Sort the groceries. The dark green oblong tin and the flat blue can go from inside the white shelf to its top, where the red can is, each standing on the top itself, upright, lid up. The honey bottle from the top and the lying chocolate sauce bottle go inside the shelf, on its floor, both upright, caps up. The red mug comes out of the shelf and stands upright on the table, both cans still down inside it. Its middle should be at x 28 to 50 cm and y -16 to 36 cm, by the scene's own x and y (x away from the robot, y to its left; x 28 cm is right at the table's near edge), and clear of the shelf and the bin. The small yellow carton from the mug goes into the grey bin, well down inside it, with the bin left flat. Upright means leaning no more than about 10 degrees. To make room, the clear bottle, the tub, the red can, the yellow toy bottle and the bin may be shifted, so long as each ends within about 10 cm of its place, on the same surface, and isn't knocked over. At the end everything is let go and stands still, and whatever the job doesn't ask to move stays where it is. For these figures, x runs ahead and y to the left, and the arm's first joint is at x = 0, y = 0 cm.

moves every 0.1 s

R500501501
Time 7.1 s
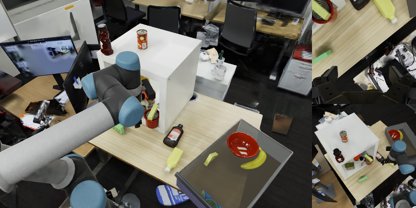C545 R482667392499600502537502407085

R501503505501498498500
R502506510502496496500
R502511517504492493500
R502516524505489490500
R501519531507486487500
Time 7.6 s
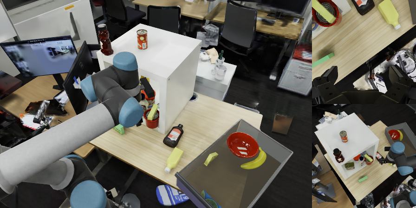C545 R482669396505600505542503409085

R498521536509484485500
R495522541510482483500
R490522544512481481500
R485522545513480480500
R479520545514479480500
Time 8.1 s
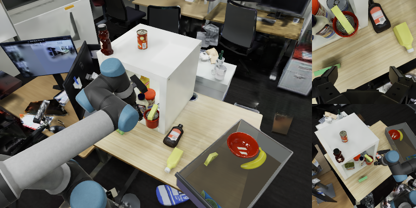C545 R481675409520596519559504419085

R473517543515479480500
R468514540516479480500
R464511535516479481500
R461509530516480482500
R460506525516481483500
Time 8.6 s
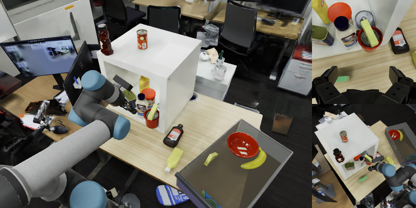C545 R471678420533585541576503435085

R460504519515483485500
R462503514514485487500
R466502509512488489500
R471501505510490491500
R479502503507493494500
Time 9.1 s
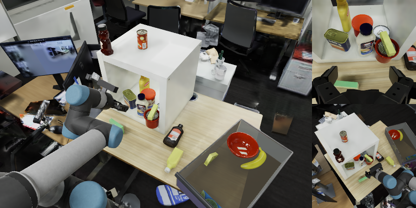C545 R461678425536573558585501447085

R486502501504495496500
R492503500502497498500
R495503499
R497503499
R498503499
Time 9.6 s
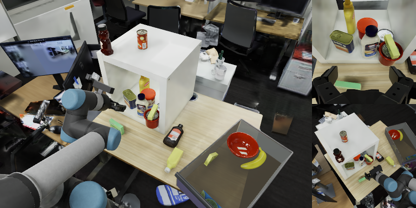C545 R458678425536570561586500449085

R499503499
R500503499
R500502499
hold
hold
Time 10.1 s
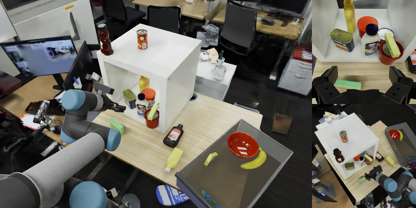C545 R458679425535571561587500450085

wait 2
R500500505499499500500
R499503516498495500500
R498509534496488499500
R497516554495481498500
R496525573494474497500
R496536587494468496500
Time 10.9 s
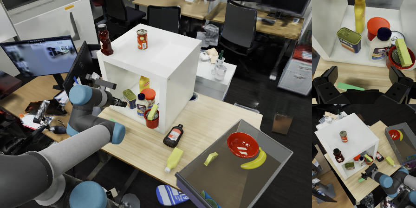C545 R457683436528573562593497463085

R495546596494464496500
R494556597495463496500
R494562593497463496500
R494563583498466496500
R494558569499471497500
